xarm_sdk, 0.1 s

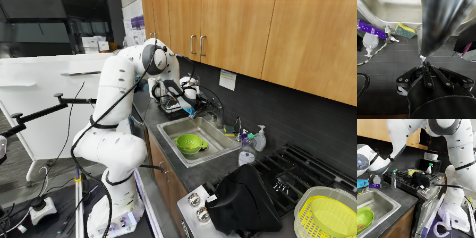R 690 367 351, 87 -2 -49, 3 100 1, 9. Camera 3 -517 834, 39 79 -48, 88 -47 -5
arm.set_servo_cartesian([690.3, 366.7, 351.2, 179.4, 60.4, 177.8])
arm.set_gripper_position(85)

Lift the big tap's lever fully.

arm.set_servo_cartesian([710.6, 363.5, 363.3, 180.1, 60.3, 177.3])
arm.set_gripper_position(87)
